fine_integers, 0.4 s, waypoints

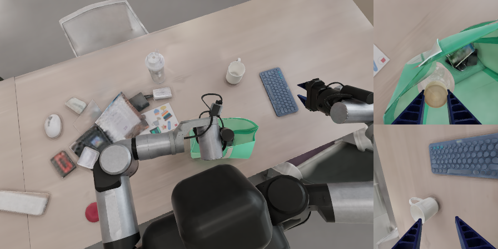R 320 -577 270, 63 -18 -76, -76 9 -65, 44. L 312 -164 229, 28 -25 -93, -67 -75 0, 29. Camera 130 14 1119, 26 -11 -96, -38 -92 0
32009,-57718,27030,-17066,20061,-8118,4378,31247,-16439,22851,27610,-10512,5358,2885

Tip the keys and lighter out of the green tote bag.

32025,-57708,27044,-17073,20056,-8121,4398,31156,-16448,24459,27637,-10518,5313,0
